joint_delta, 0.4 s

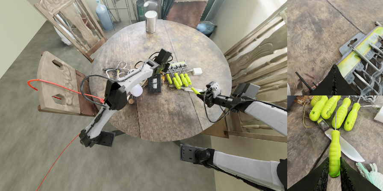R joints -20 99 48 -18 -44 -54, 354 -315 47, 48 55 -68, 70 -71 -8, 21. L joints -36 158 142 -29 -11 -11, 575 -72 44, 67 -27 -69, -37 -93 1, 0. Camera 122 -20 589, 32 12 -94, 14 -99 -8

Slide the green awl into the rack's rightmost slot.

R563489492688655764490 L497501494493498498500
